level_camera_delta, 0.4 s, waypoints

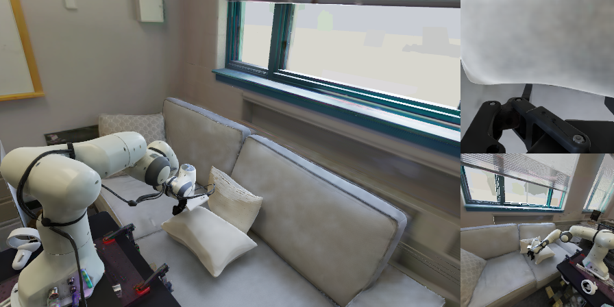R -216 1013 1210, -11 98 14, -68 3 -74, 79. Camera 1059, 2 45 89, 100 -4 0

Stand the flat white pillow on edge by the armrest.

R532500457494498498499
